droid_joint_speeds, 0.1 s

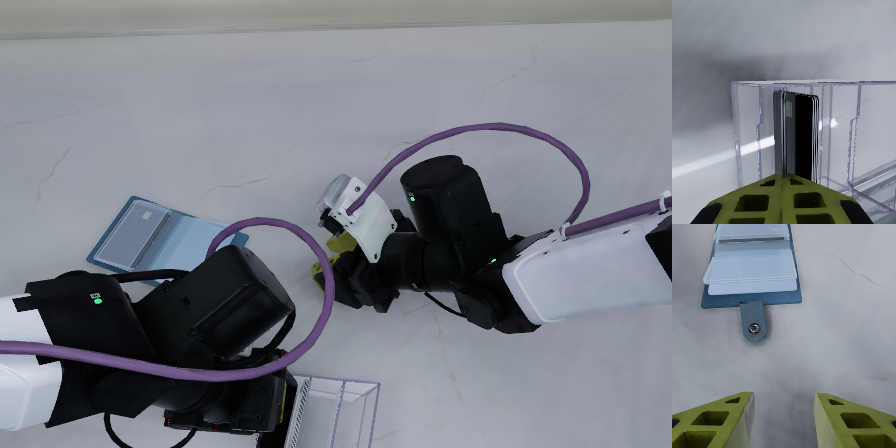R joints 35 101 40 25 -22 -15, 317 -8 58, 40 74 -54, 88 -48 1, 32. L joints -59 74 46 -38 2 -49, 142 53 88, 17 -35 -92, -20 -93 32, 2. Camera -98 -5 710, 58 -2 -82, -3 -100 0

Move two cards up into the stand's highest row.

[0.00, 0.00, 0.00, 0.00, 0.00, 0.00, 0.67, 0.01, -0.04, 0.37, -0.42, 0.00, 0.01, 1.00]
